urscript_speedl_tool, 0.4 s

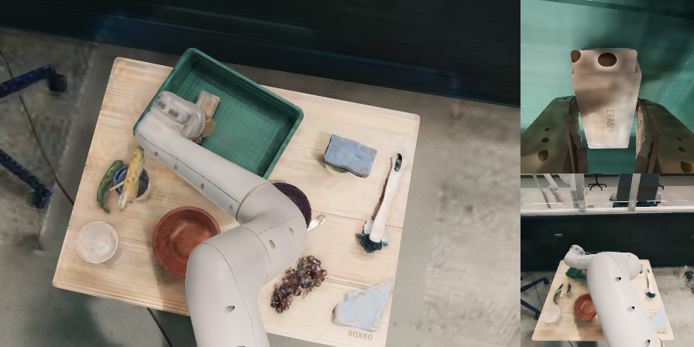R -143 1373 425, 13 95 29, -91 0 41, 58. Camera 1407, 1 98 21, 100 -1 0

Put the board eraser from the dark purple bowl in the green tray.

speedl(in_tool([-0.001, 0.020, 0.000, 0.00, 0.00, 0.00]), a=5)
rq_move(161)
